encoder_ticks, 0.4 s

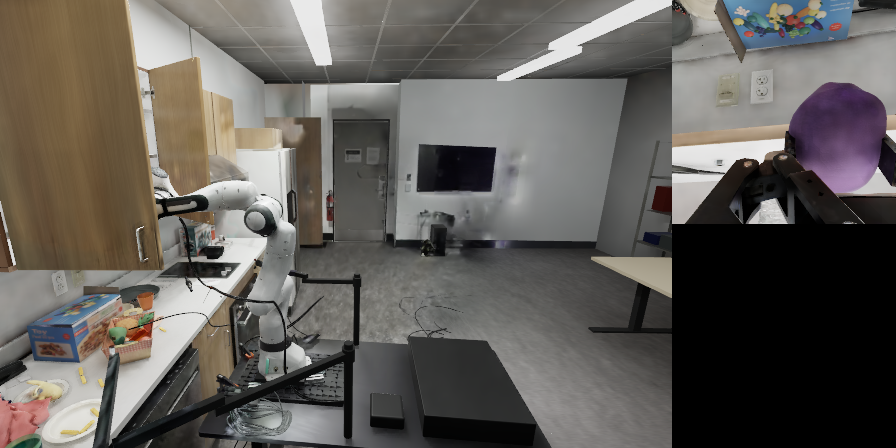R joints -13 -14 13 -110 -2 144 8, 656 3 553, 74 -5 -67, 9 100 3, 59. Camera -377 1211 887, 9 -97 -23, -100 -10 0
1898,1890,2197,800,2024,3689,2142,59

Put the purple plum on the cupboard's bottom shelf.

1910,2158,2189,1196,2052,3528,2001,19
